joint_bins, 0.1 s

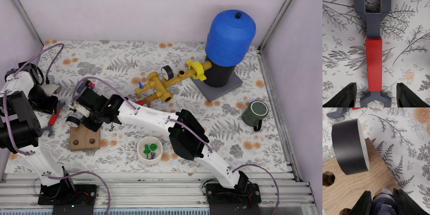R joints 65 139 124 -40 -1 -1, 264 248 103, 24 53 -81, 91 -42 0, 21. L joints 20 108 76 -58 1 35, 321 420 62, 2 -2 -100, -26 -97 1, 41. Camera -161 4 956, 49 -4 -87, -1 -100 4

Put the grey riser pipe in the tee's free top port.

127 128 131 126 126 125 0 128 128 128 128 128 128 115
